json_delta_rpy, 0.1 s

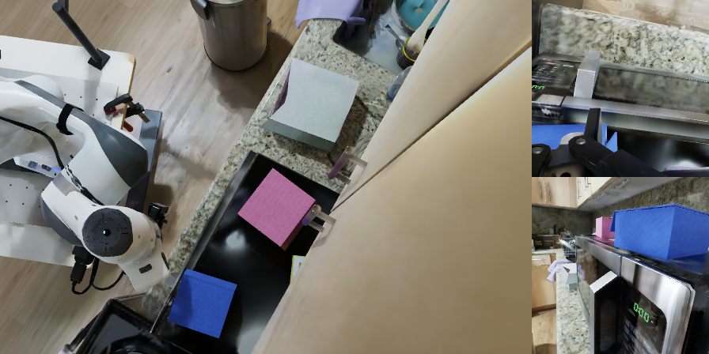R 415 -245 420, -1 0 -100, 18 98 0, 87. Camera 643 -263 1517, -2 17 -99, 99 14 0

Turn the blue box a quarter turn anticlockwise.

{}
